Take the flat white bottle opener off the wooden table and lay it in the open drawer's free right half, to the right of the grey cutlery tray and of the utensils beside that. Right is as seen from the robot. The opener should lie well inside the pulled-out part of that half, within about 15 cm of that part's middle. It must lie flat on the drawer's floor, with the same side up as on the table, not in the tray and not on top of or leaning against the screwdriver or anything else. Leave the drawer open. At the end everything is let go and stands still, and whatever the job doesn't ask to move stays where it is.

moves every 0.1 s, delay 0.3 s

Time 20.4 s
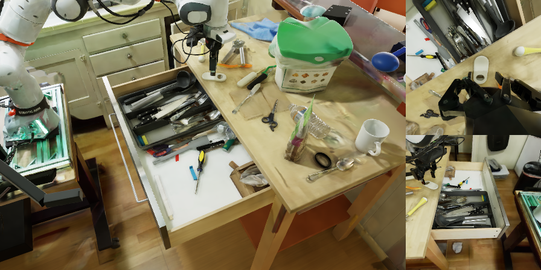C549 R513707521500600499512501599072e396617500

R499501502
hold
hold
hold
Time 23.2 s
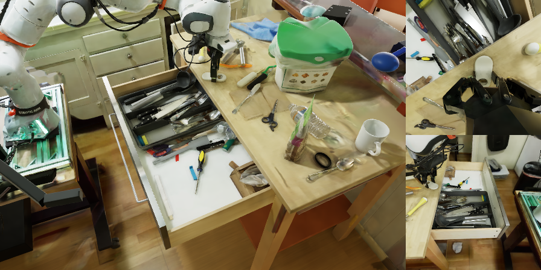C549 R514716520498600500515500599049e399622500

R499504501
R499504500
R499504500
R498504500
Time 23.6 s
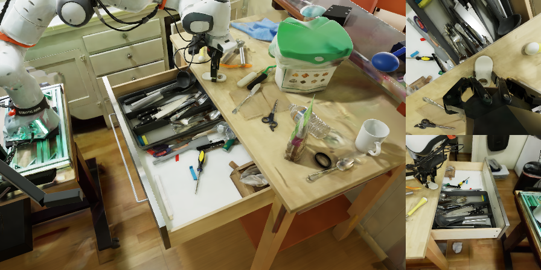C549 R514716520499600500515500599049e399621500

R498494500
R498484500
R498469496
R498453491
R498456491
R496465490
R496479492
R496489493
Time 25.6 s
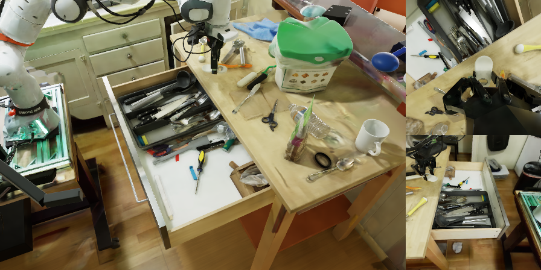C549 R514703518499600500514500599049e397617499

R500502501
R500502501
R500502501
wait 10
R499499490
R498499480
R495499466500502500490
R493498456501503499490
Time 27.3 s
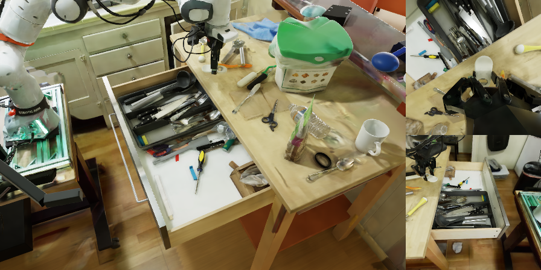C549 R513704518499600500514500599049e397617499

R491497454501504499490
R489495453502504499490
R487493455502504499490
R487493460503503499490
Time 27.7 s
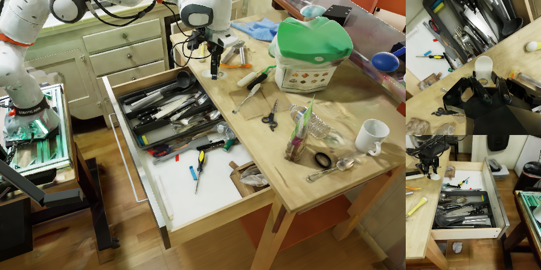C549 R514705509499600498517502599049e397617497

R487494459503503499490
R487494459503504499490
R488495461503504499490
R488495460503504499490
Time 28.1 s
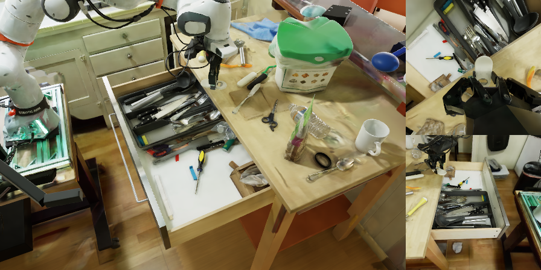C549 R512705492499600497522503598049e395613492

R488495460504504499490
R489495463504504499490
R490496462504504498490
R491497461504504498490
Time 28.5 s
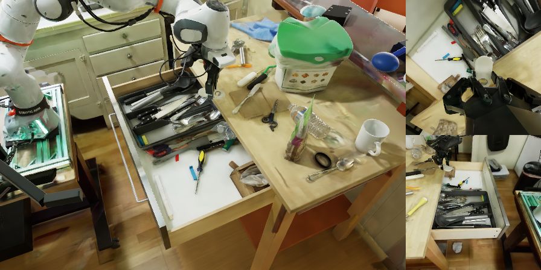C549 R509705480498600496526504596049e394611488

R492497464504504498490
R493499463504504498490
R494501462504504498490
R496502464504504498490
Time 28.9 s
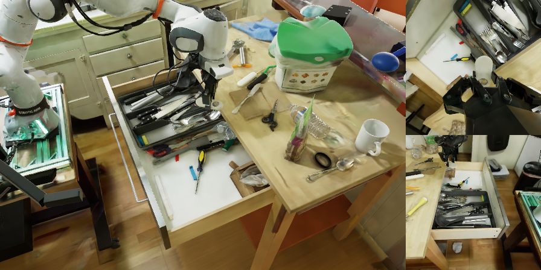C549 R507705466498600496531504595049e393609484

R498505463504504498490
R500509462504504497490
R503511463504504497490
R506517463503504497490
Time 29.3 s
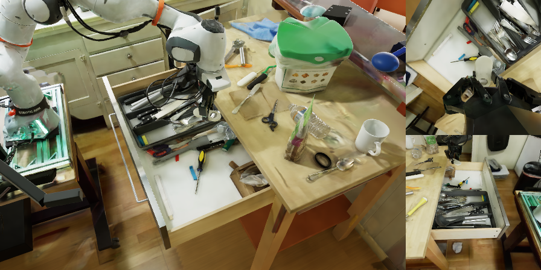C549 R505706453497600497535504594049e393609480

R509522463503504498490
R512523466503504498490
R518527467502504498490
R522531468502504497490
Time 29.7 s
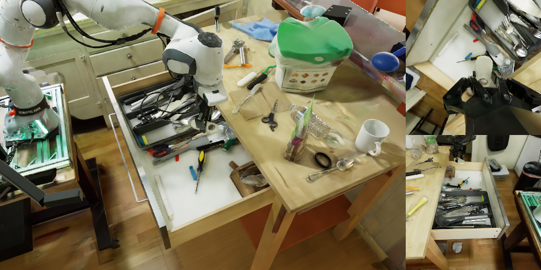C549 R503709440497600498540503592049e394611476

R524531471502504497490
R526535475502503497490
R528538477502502497490
R529538480502501497490
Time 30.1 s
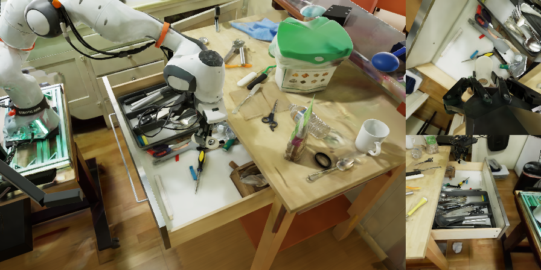C549 R504718429497600498545503589049e398618471

R529541482502500497490
R529543483503500497490
R528542485503500497490
R526544486503500496490
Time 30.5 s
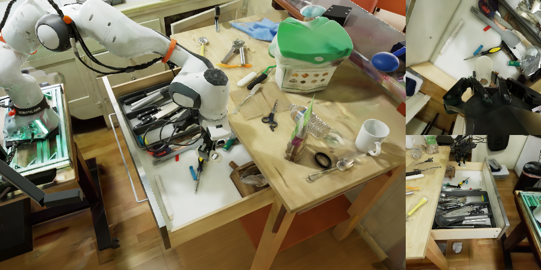C549 R507727423496600498547504588049e402626468

R524545487504499497490
R522543489504499497490
R520543492504499497490
R517540495504500497490
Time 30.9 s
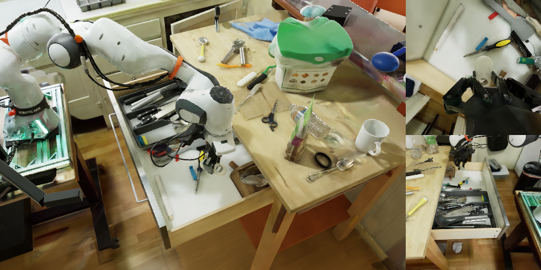C549 R511740418496600497547504588049e407639464

R514532498504500497490
R512527501504500497490
R510521502504500497490
R509517502504501497490
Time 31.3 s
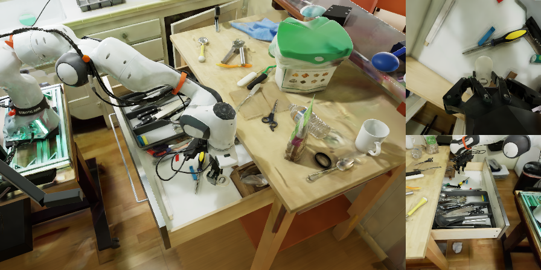C549 R514753415497600497547504588049e409652461

R508513502504501497490
R508511502504501497490
R508510502504501497490e497525491
R507510502504501497490
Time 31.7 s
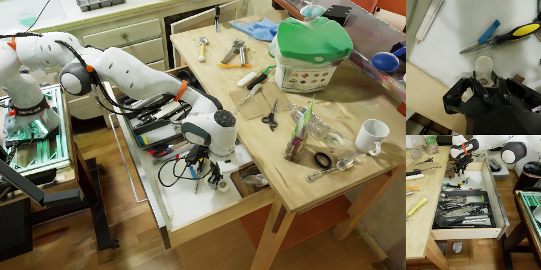C549 R515760415497600496546504589049e409660460

R507508502504502498490
R506509501504502498490e496523492
R505509501504502498490
R504507501504502498490
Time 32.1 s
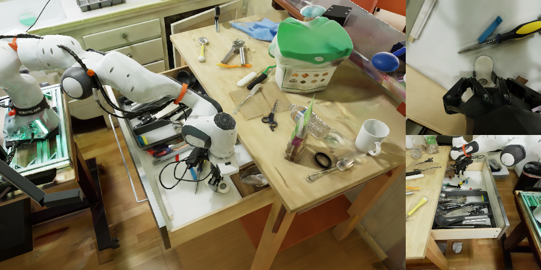C549 R515763415498600497545504589049e409663459

R503507501504502498490
R502507501503502499490
R502507501503502499490
R501507502503502499490
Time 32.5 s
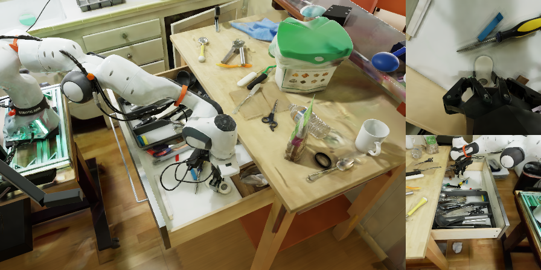C549 R516764415498600497545503589049e408666458

R501507502503502499490
R501507502503502499490
R501507501
R501507501
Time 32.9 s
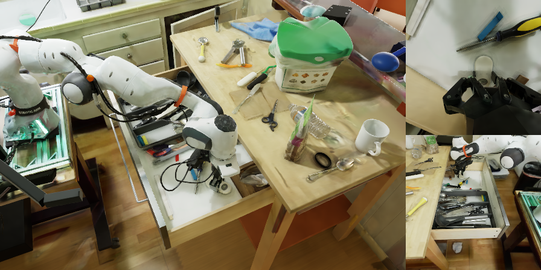C549 R516764415499600498545502589049e408667458

R501503501501501499514
R500500502501501499510
R500500502501501499520
R501499501501501499513e501495501
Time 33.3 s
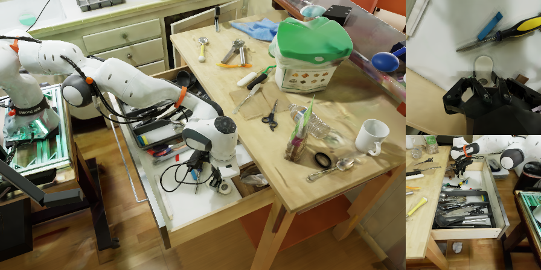C549 R516764415499600499546501589049e408669457

R501498502501501499507
R502497501
R502496500
R501496500
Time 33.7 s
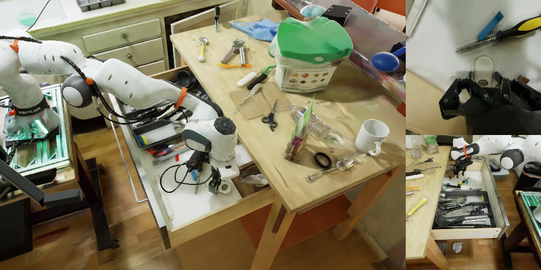C549 R516765415499600500546501589068e408669457

R501496500
R500496499
R499496499
R498496500
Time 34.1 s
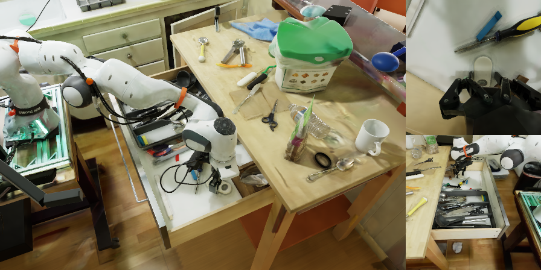C549 R517765416500600501547500588068e408669457

R498488501
R499480502
R498462502
R498448502
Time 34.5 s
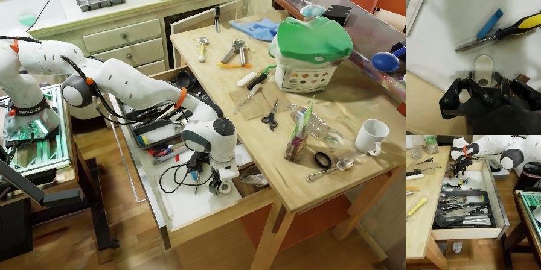C549 R517764415500600500547500588068e408667457

R495438503501500501520
R491434504501499502520
R483435507502499503517
R477437509502499504508
